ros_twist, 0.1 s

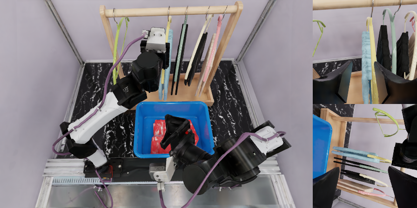R 33 -15 458, 62 70 -36, 32 19 93, 85. L 328 16 511, 99 -15 5, -15 -99 2, 41. Camera -165 22 957, 50 0 -87, -1 -100 -1

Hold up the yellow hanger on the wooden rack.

right_twist: {linear: {x: 0.000, y: 0.000, z: 0.000}, angular: {x: 0.00, y: 0.00, z: 0.00}}
right_gripper: {position: 0.086}
left_twist: {linear: {x: -0.002, y: -0.034, z: -0.016}, angular: {x: 0.03, y: -0.05, z: 0.03}}
left_gripper: {position: 0.041}
